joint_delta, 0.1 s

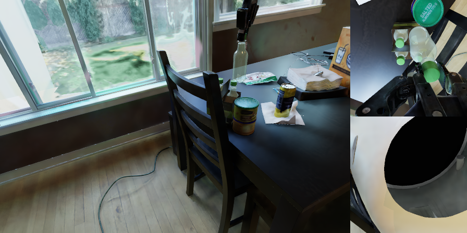R joints -7 8 -4 -104 6 118 -43, 621 -97 353, 12 7 -99, -49 87 0, 26. Camera 98 393 491, 78 -33 -54, -43 -90 -9

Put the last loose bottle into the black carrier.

R509536510558501477492474
